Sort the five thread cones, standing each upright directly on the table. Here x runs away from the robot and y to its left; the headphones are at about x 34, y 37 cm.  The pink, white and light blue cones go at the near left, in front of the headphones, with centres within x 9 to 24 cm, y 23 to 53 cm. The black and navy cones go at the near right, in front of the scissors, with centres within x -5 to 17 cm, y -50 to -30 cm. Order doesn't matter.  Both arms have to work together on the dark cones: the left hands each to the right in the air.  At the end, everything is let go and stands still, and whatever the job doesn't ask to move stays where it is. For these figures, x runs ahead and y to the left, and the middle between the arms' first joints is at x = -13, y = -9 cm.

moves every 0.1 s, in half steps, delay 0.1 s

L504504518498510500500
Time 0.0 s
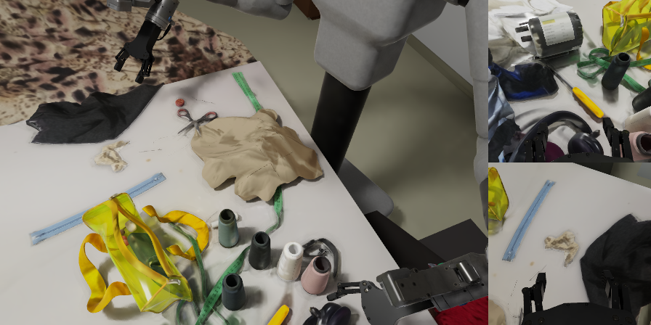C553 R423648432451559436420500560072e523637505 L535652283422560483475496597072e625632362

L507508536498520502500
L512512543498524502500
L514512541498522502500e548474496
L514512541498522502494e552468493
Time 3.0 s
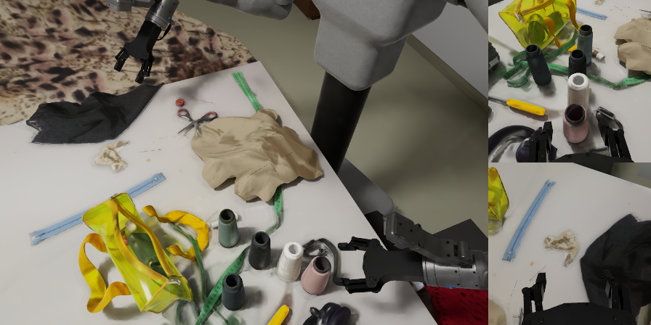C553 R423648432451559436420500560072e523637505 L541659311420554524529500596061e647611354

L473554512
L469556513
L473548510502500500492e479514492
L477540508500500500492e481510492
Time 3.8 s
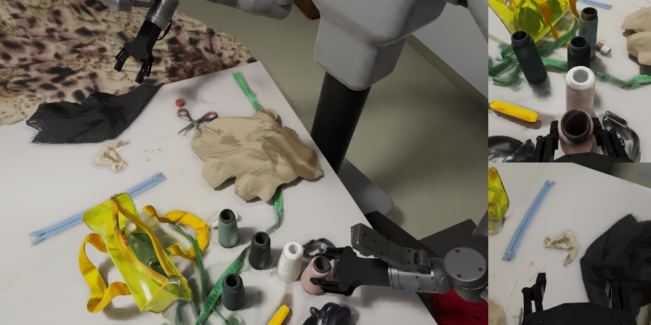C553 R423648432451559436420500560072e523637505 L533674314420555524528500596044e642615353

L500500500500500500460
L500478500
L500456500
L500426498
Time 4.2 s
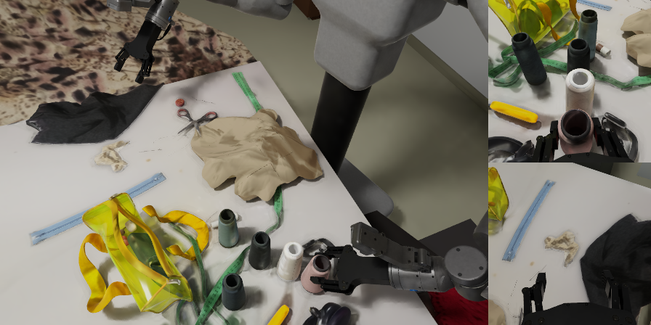C553 R423648432451559436420500560072e523637505 L533673314420555524528500596044e642615353

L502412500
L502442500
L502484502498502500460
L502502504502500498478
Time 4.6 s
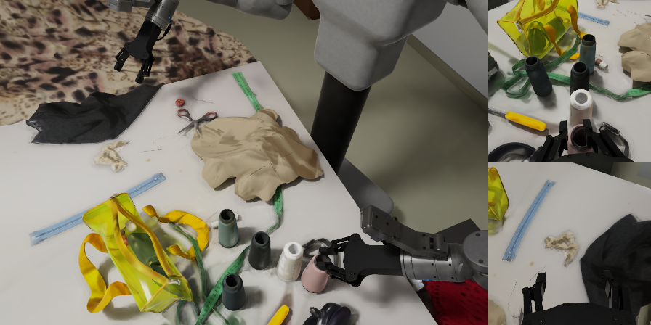C553 R423648432451559436420500560072e523637505 L533658314419554523528501596012e645610352

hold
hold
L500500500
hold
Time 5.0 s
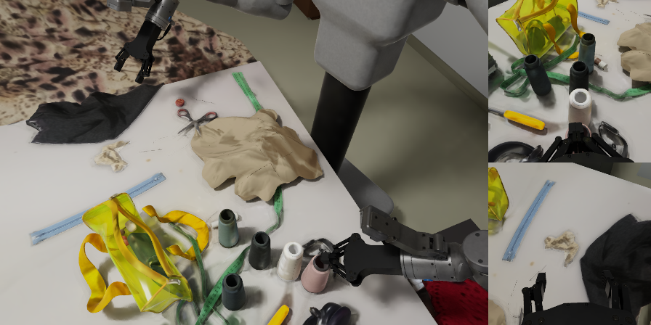C553 R423648432451559436420500560072e523637505 L533659314420555523528500596000e645610352

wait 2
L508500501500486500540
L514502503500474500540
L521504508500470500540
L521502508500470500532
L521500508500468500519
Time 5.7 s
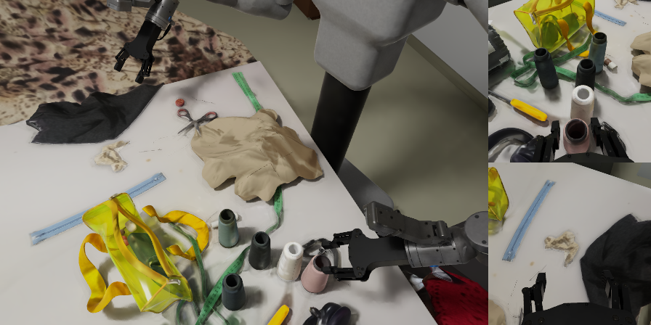C553 R423648432451559436420500560072e523637505 L535659314417555509511500599047e650612360

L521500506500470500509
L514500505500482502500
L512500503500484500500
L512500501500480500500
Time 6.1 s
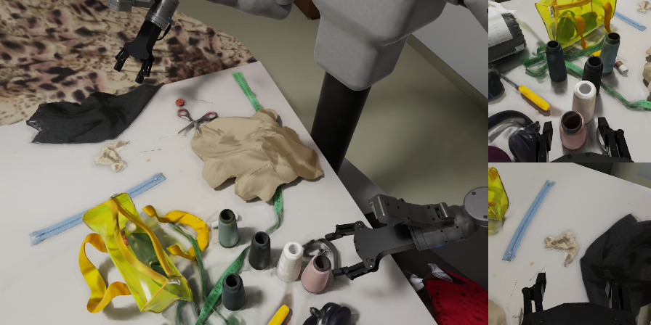C553 R423648432451559436420500560072e523637505 L539659315416555495494500600061e654615371

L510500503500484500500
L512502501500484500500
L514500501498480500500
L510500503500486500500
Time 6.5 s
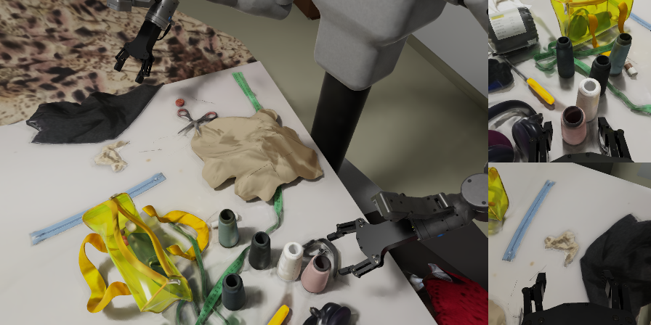C553 R423648432451559436420500560072e523637505 L541659315418555484481500598061e655617378

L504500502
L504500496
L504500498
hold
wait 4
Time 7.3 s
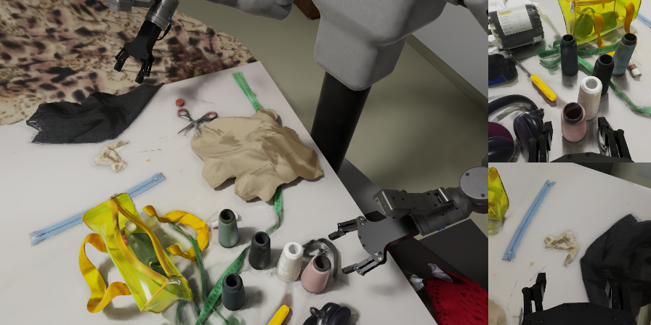C553 R423648432451559436420500560072e523637505 L542659316418555481477500597061e655617380

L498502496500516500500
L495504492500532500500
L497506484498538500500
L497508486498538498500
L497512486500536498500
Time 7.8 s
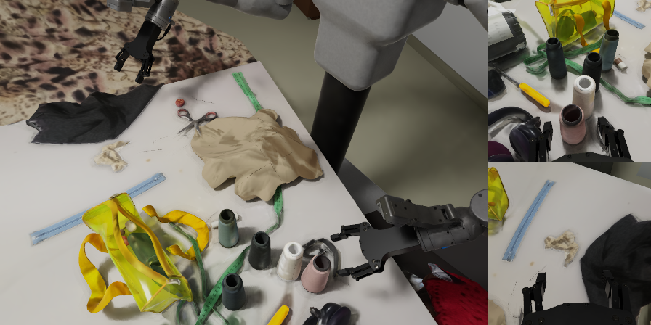C553 R423648432451559436420500560072e523637505 L541660315416554499499500600061e654614370

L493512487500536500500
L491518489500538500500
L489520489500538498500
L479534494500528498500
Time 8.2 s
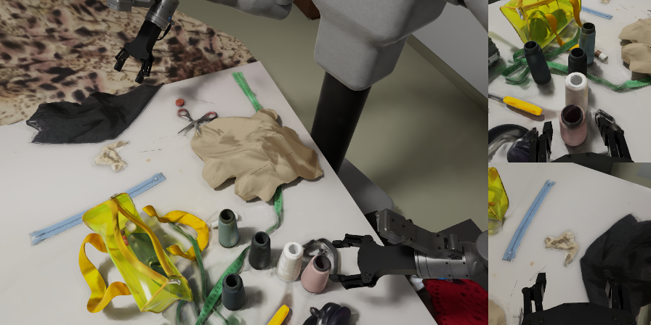C553 R423648432451559436420500560072e523637505 L540663314419554522527500596061e649611356

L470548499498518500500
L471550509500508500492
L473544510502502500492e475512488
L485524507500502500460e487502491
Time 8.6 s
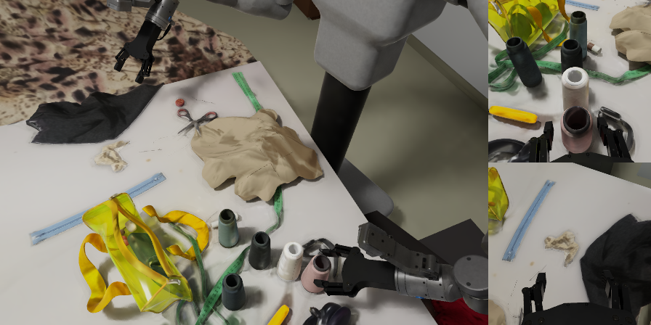C553 R423648432451559436420500560072e523637505 L534671314422554531537500593056e641613349

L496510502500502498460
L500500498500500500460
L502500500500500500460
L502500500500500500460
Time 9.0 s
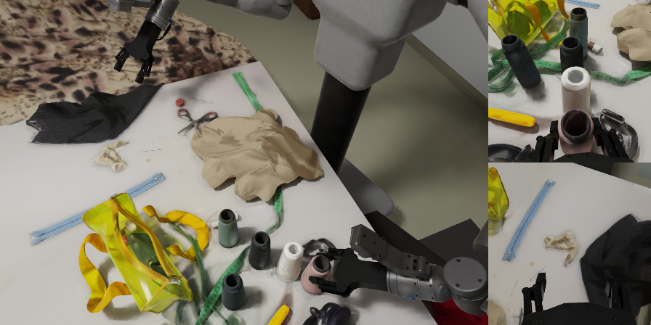C553 R423648432451559436420500560072e523637505 L533674314422555531537500593044e639613348

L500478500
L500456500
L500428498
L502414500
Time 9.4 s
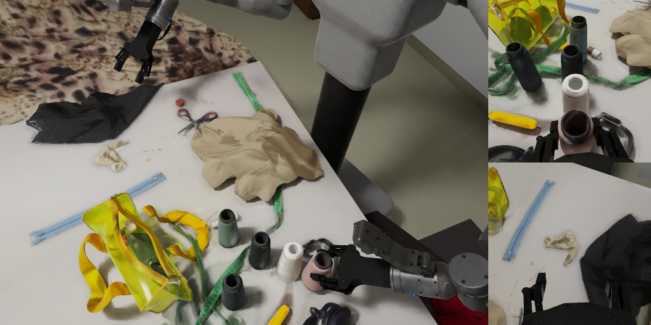C553 R423648432451559436420500560072e523637505 L533669315422554531537500593044e641611348

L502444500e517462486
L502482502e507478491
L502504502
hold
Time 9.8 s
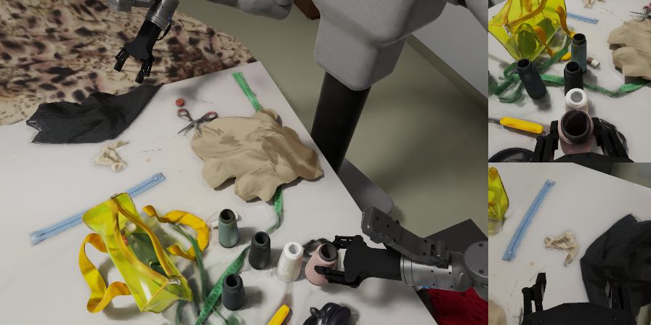C553 R423648432451559436420500560072e523637505 L533658314422554531537500593044e644605346

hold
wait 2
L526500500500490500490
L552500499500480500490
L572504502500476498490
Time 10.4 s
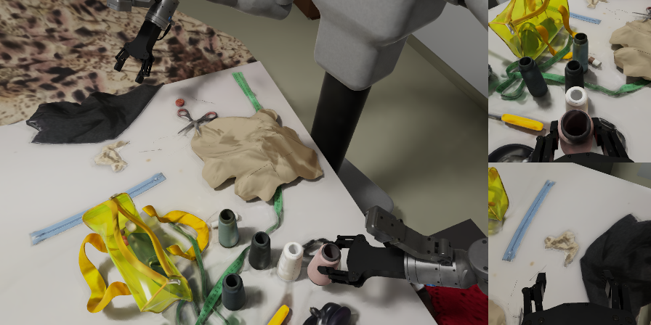C553 R423648432451559436420500560072e523637505 L536658314420554527532501595044e647604349

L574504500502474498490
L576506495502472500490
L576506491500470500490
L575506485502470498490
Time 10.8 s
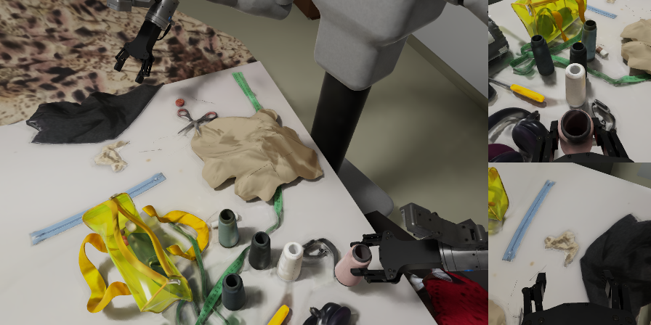C553 R423648432451559436420500560072e523637505 L550659313417554512514501599044e658604363

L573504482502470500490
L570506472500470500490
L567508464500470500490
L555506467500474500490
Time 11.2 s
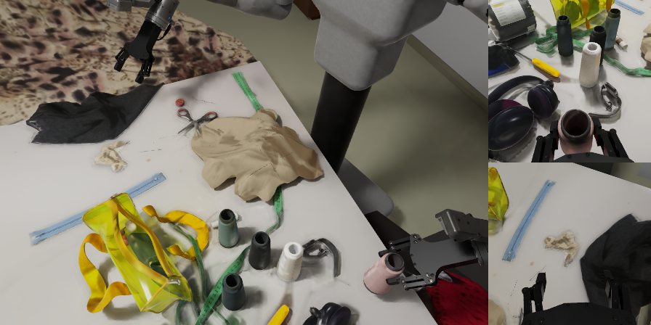C553 R423648432451559436420500560072e523637505 L564660308416554494493500600044e663605377

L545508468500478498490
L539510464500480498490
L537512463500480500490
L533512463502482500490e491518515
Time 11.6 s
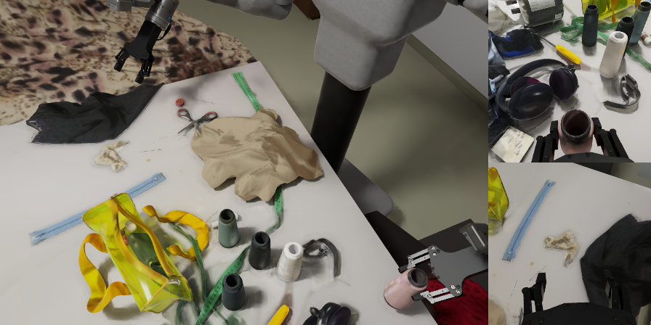C553 R423648432451559436420500560072e523637505 L573662301418555481478501598044e663606383

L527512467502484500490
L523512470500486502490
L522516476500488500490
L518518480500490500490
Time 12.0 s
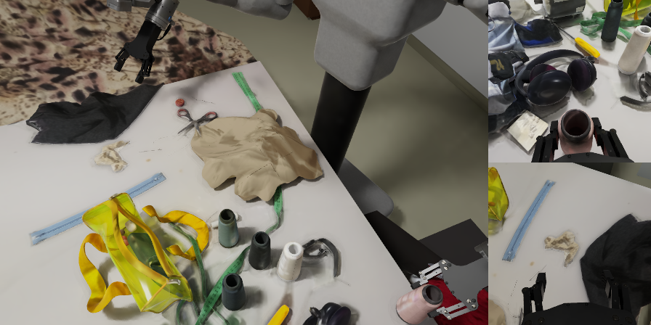C553 R423648432451559436420500560072e523637505 L578664295421555473468500595044e662609385

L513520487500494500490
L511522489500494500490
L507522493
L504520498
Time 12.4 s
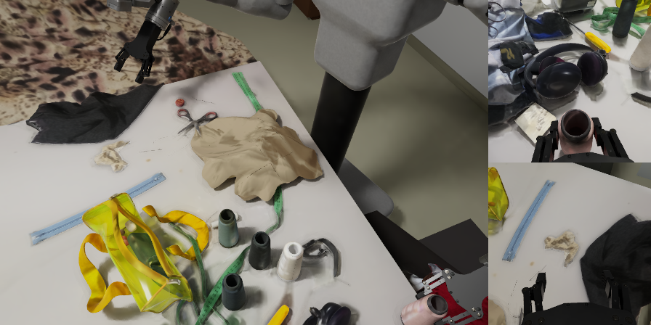C553 R423648432451559436420500560072e523637505 L580668292422555469463501593044e661610385

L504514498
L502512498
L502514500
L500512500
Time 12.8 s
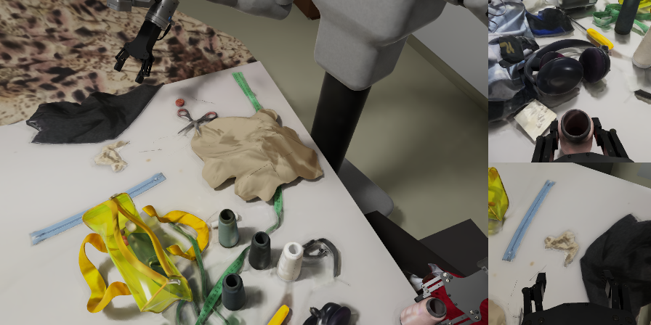C553 R423648432451559436420500560072e523637505 L581671292422555469463500593044e660611384

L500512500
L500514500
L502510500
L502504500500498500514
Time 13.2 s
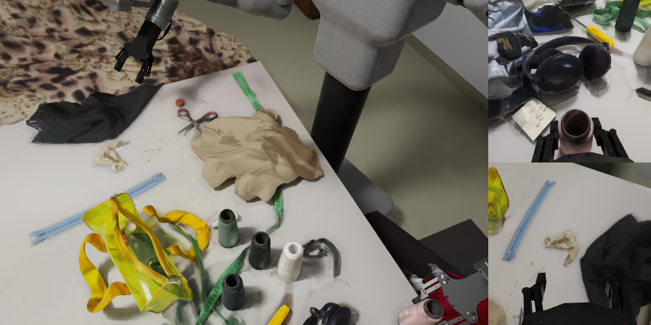C553 R423648432451559436420500560072e523637505 L581673292422555469463500593044e660612384

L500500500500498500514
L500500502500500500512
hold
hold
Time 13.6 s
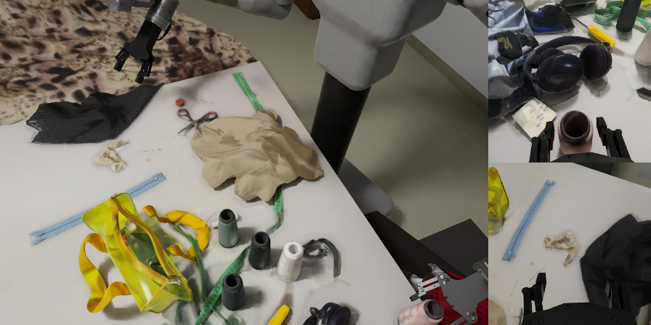C553 R423648432451559436420500560072e523637505 L581673291422555468462501593056e660612384

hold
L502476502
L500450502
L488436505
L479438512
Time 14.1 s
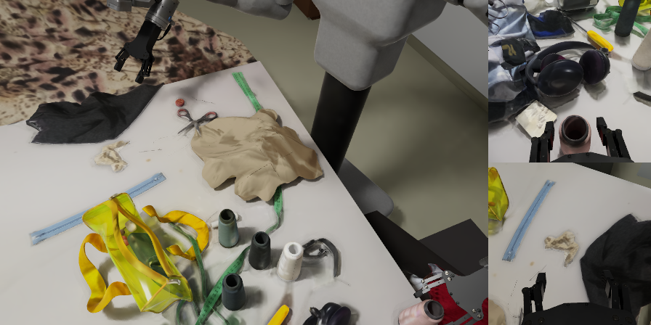C553 R423648432451559436420500560072e523637505 L581667292423555468462500593057e661611385

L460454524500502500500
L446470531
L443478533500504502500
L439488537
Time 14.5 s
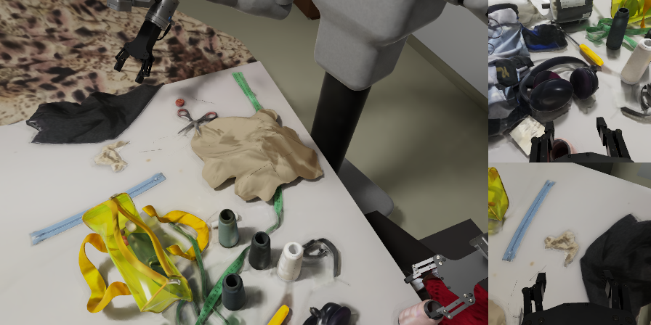C553 R423648432451559436420500560072e523637505 L573659296422555469463500593057e662610387

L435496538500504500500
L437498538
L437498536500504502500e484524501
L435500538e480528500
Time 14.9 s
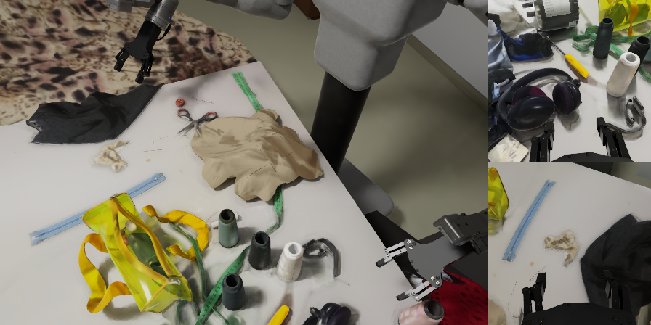C553 R423648432451559436420500560072e523637505 L561658303422555471465500594057e660612387

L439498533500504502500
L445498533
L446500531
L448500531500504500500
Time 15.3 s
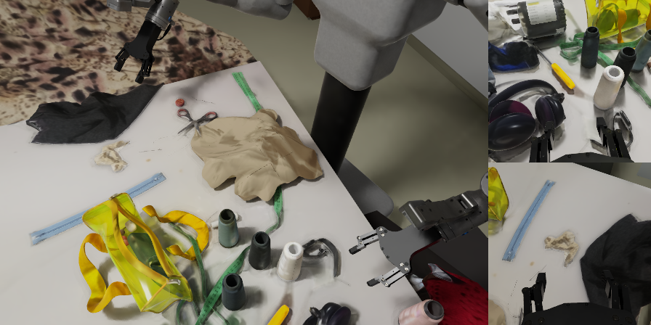C553 R423648432451559436420500560072e523637505 L550659310421555472467500594057e657616386

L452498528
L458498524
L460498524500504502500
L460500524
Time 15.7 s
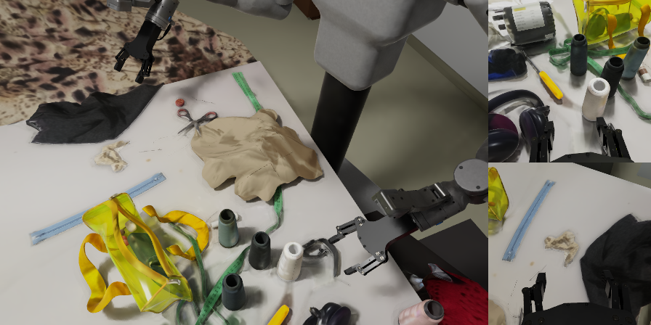C553 R423648432451559436420500560072e523637505 L541659315421555473468500595057e654619384

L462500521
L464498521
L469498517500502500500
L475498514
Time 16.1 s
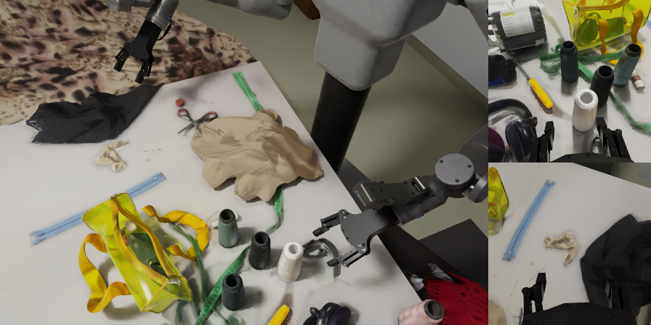C553 R423648432451559436420500560072e523637505 L534659319420555474469500595057e651622383

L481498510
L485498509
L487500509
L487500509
